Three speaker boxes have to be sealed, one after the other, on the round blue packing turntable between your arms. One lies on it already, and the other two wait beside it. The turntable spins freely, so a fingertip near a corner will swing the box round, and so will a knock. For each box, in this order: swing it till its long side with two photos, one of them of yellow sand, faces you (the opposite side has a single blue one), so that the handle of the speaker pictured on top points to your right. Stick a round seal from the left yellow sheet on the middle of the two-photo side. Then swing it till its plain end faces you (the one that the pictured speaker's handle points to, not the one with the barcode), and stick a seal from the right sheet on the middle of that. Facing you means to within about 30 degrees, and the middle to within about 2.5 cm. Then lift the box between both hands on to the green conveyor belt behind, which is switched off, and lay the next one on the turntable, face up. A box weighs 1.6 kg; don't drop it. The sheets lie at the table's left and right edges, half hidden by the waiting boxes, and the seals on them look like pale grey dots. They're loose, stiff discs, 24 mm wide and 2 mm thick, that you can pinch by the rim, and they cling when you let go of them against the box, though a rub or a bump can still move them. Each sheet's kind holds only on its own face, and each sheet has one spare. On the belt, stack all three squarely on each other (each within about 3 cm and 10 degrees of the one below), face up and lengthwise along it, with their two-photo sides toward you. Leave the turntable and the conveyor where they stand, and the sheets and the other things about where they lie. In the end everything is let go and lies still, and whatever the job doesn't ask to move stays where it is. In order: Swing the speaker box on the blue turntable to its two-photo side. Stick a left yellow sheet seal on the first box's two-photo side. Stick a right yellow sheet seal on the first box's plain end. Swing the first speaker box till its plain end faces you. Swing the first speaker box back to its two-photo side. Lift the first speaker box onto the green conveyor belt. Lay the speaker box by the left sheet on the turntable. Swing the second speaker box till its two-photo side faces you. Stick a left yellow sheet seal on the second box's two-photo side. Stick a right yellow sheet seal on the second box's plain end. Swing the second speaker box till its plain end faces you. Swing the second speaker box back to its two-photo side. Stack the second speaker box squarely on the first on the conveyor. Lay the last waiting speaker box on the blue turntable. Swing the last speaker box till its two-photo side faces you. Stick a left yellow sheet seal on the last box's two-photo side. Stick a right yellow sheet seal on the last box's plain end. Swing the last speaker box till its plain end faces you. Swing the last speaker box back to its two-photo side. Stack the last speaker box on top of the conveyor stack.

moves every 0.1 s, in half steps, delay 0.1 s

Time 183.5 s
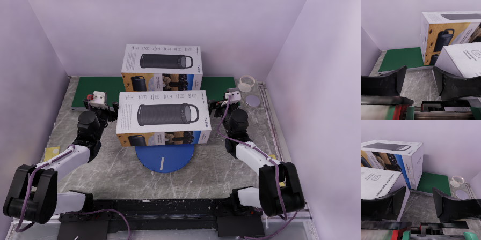C557 R550679402475496597597499525080 L438686396510505599599499490080

R329270439528416531505 L690260466539592473505
R329270435530416531505 L693258463539594475505
R326266432530416531505 L695256457539594475505
R325266430530416531505 L698258456539596475505
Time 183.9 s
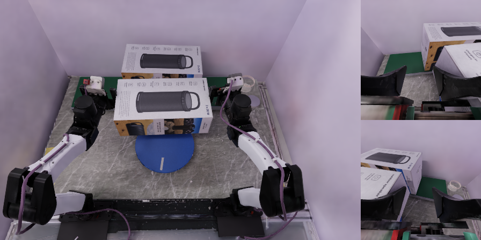C557 R549668406475497597597499525080 L437675400509506599600499491080

R323270429528416531505 L699262453539596475505
R323278429528416530505 L702270454537598476505
R322290432526414530505 L705280455534600477505
R320296433526414530505 L709284456534600477505
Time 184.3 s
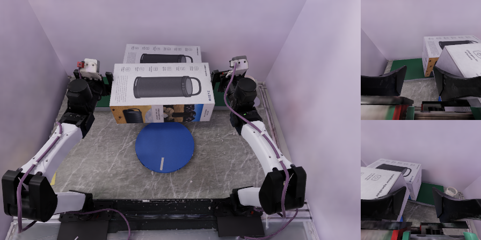C557 R549651409476496597597499524080 L436659405508504600600499492080

R316300439526414530505 L715290460534602477505
R312304440526414530505 L720296460536604476505
R306314447528412530505 L725304466536606476505
R301322449528412530505 L731312470536608476505
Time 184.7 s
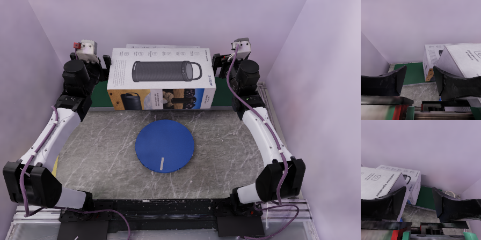C557 R549640416476497597597499524080 L436647412507505600600499493080

R292334455528410530505 L740324477536610478505
R283342459528408530505 L747332479538610477505
R275350460530406531505 L754338480538610477505
R266354459530406531505 L762340479540612477505
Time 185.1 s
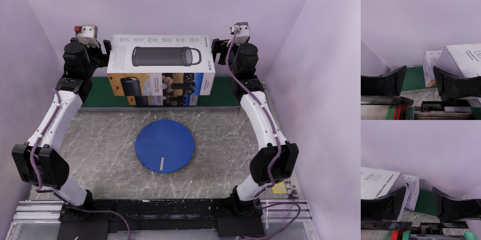C557 R548635428478498597598499522080 L435643424508507599600499492080

R256356455533404532505 L772340477542614476505
R245352451535402531505 L779340472543614478505
R236352446535400531505 L789338465545614477505
R228350441535398531505 L800336461545616477505
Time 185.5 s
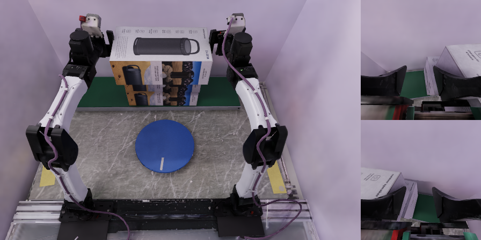C557 R548638443479500598598500521080 L434645439508509599600499492080

R219354436537396532505 L809340457546618476505
R208358430537394532505 L819342453546618476505
R207364423538396529505 L816350447546616476505
R206364420538398529505 L814354442545614479505
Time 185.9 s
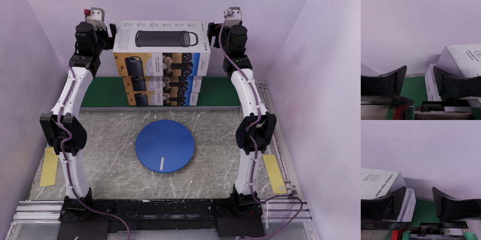C557 R548640457481499598598499519080 L434648454508508599600499493080

R209364407540398529505 L810352433547612478505
R213358399543400530505 L810344426550610479505
R207360387540400529505 L817346412547612478505
R202360380540398529505 L824346405547612478505
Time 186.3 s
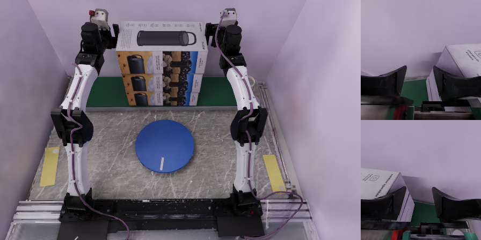C557 R547648467481500598598500519080 L434655463508509599600498492080

R193372373535396527505 L830360396541612478505
R186396372528394525505 L836382396535612481505
R180418374521394524505 L841404398529614481505
R172442375513392521505 L846428400521616483505
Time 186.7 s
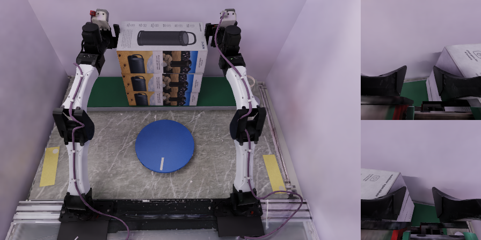C557 R547649468481499598598500519080 L434656465509509599600498491080

R172464380508392518505 L847450402515616485505
R171486384501392517505 L847472406509614485505
R211502407499404513505 L805490426505602487505
R248518428496418510505 L765510445501590491505
R318512453499438507505 L691508465501570493505
R387508478502456504505 L620508486503548497505
R455502491502474499505 L552508495502532499505
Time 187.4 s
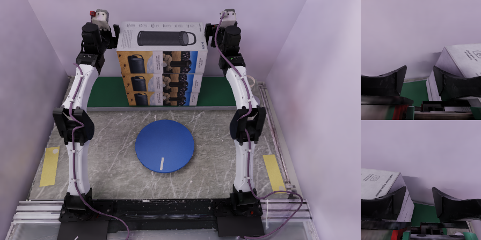C557 R547649468481499598598500519080 L434656465510508599599498490081

R521500504503492497500 L482508503501512502500
R523500503503492497500 L481508501501512502500
R525500503503492497500 L478508500498510501500
R515500500501492497500 L489506500500510500500
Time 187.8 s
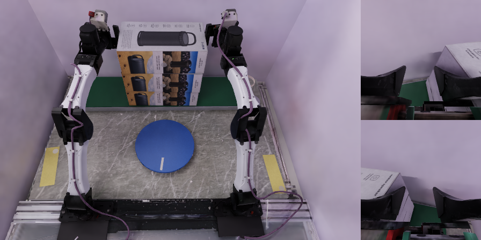C557 R548649469477498597597500523084 L433657465514508599599498486085

R513502501 L491498499503508501500
R513502501 L491498499
R514502503 L489494500
R516502502 L489486500
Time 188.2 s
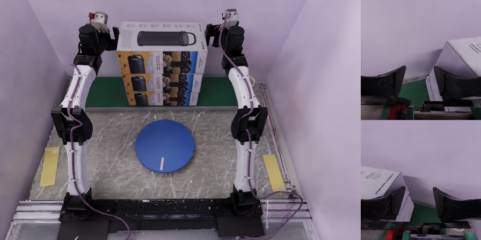C557 R547649468474498597597500526085 L434659465518510598598497483085

R516502502 L487482501
R516502502 L487482501
R512502502 L492484501
R505502502 L497486499
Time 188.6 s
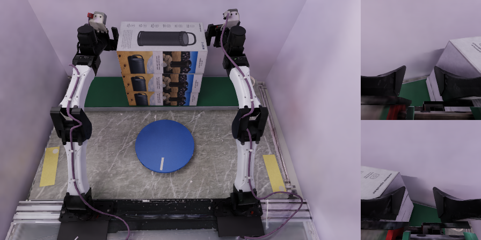C557 R549649469474498597597500526085 L432659465518509598598497482085

R500502500 L502488499
L504490498
L504492498
L504492498
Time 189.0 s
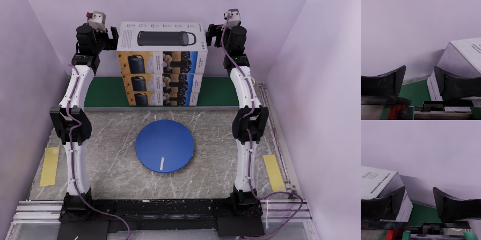C557 R550649469475498597597499525085 L432658465518508598598498482085

L502492499
L502492499
L502494499
L502496499
hold
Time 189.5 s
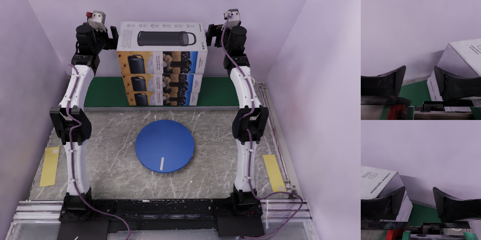C557 R550649469475498597597499525085 L432657465518507598598498482085

hold
R514502487 L487500486
R529504475 L472500470
R554508432500494500500 L453504424500506500500
R578472385507488501500 L433488381504510500500
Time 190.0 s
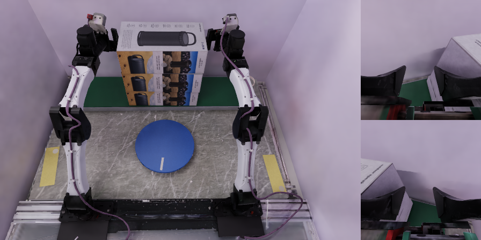C557 R550659469474505596596500526085 L431663464519511598598498481085

R586428338519482503500 L427456337514518498500
R579390317532474504500 L436424321526524500500
R559396310534468503500 L454428313530530500500
R543430313527464502500 L467452314526534500500
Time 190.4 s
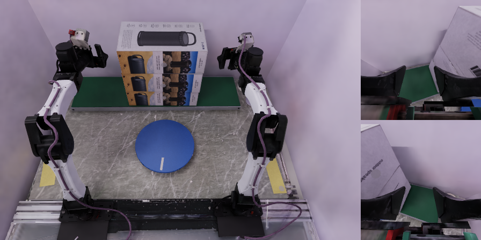C557 R566665447469511595595503531085 L418665441523513596597495477085

R538468321518462501500 L473482316518536501500
R537492326511462500500 L472502321513536501500
R526492355510466498500 L481508347509532501500
R513486382510470498500 L492508373507530501500
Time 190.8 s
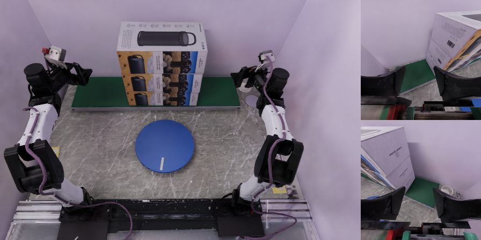C557 R577664420457506590590504542085 L410660413534504594594497466085

R493476427512476497500 L509506423504524500500
R484478457507482497500 L514516457499518498500
R486480478506488498500 L516522480497512497500
R489482485506492498500 L511526489494508496500
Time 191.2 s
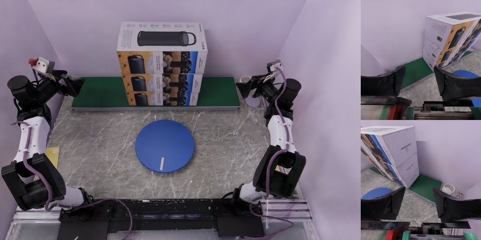C557 R578664410449503586586503551085 L409658402543500590590501457085

R495482487506496498500 L507526491492504497500
R497482488 L503528492492502497500
R498482490 L501524493492500497500
R501484491 L500518494494500496500
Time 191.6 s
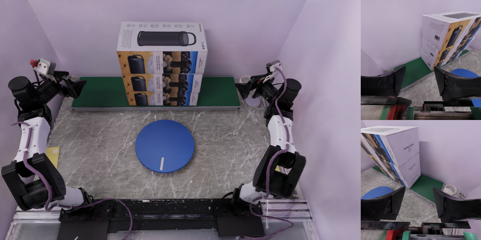C557 R577663409447503584585502553085 L410659401546500589589500454085

R502490495 L498508496
L498502496
R503504501
R501506502
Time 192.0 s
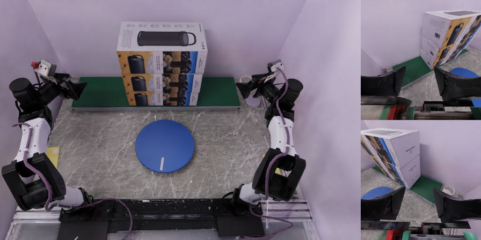C557 R577661408447501585585500553085 L410661400546501589589499454085

R501506502
R501506502
R501506502
R501504502
R501504502
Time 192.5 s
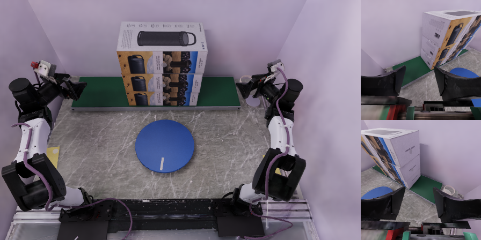C557 R577661408447501585585501553085 L410661400546502589589499454085

hold
hold
hold
hold
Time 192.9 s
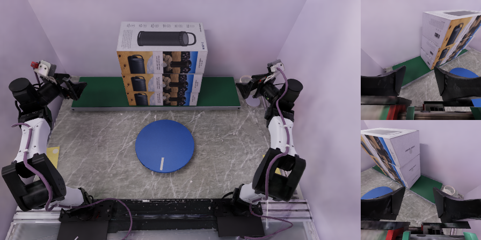C557 R577661408447501585585501553085 L410661400546502589589499454085

hold
hold
hold
hold
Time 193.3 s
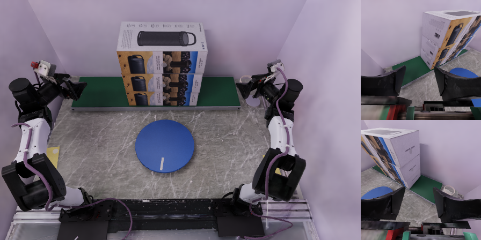C557 R577661408447501585585501553085 L410661400546502589589498454085

hold
hold
hold
hold
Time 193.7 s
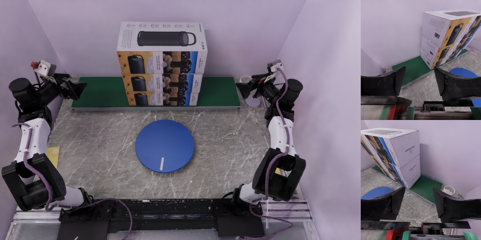C557 R577661408447501585585501553085 L410661400546502589589498454085

done
